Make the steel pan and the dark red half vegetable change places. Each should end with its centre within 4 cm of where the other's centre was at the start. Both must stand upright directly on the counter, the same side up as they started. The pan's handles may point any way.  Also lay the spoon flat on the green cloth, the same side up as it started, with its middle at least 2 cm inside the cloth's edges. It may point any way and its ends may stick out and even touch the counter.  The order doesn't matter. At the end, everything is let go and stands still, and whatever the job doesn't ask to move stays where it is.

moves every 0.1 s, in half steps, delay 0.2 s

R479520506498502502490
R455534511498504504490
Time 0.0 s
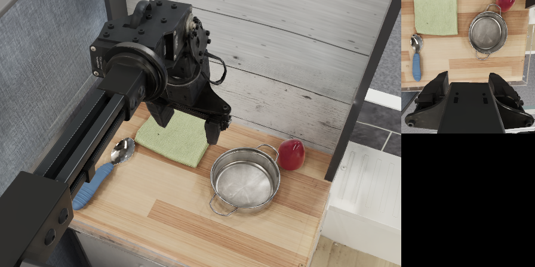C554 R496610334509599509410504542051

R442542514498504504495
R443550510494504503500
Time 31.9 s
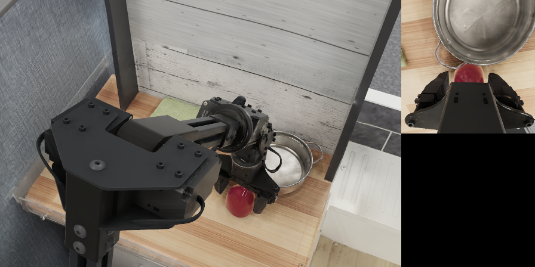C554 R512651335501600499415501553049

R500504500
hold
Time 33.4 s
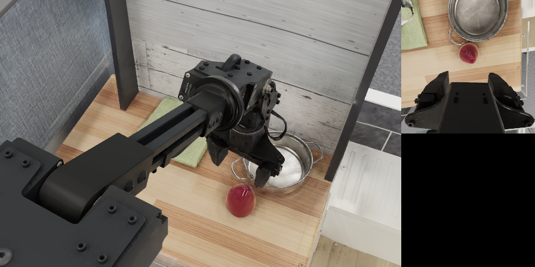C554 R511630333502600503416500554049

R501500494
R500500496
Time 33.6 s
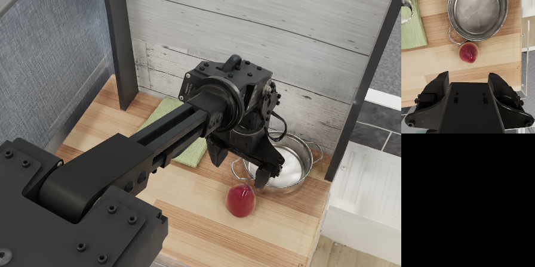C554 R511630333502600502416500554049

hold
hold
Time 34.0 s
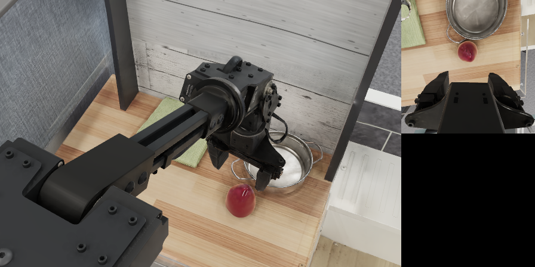C554 R511630332501600501416500554049

hold
hold
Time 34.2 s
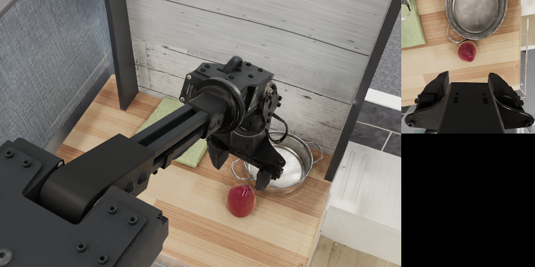C554 R511630332501600501416501553049

hold
hold
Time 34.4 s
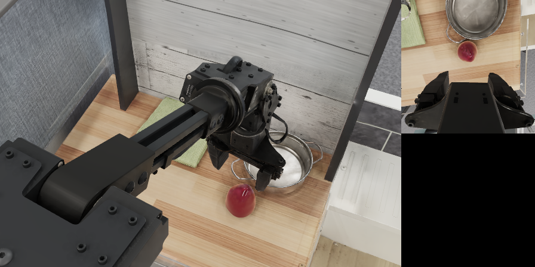C554 R511630332501600501416501553049

hold
hold
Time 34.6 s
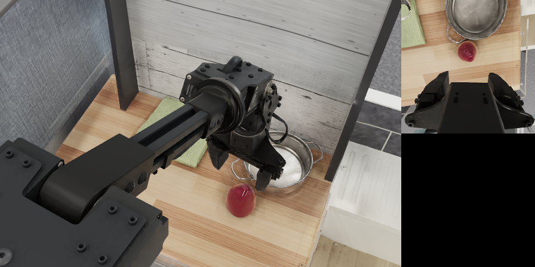C554 R511630332502600501415501553049

hold
hold
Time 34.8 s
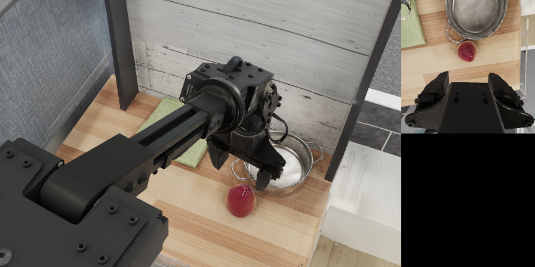C554 R511630332502600501415501553049

hold
hold
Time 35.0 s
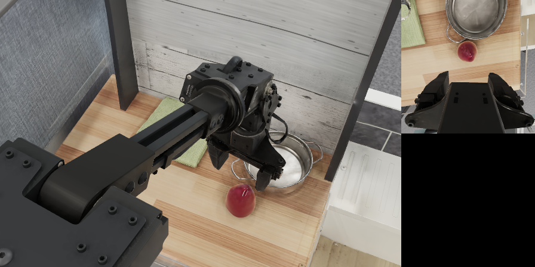C554 R511630332502600501415501553049

done
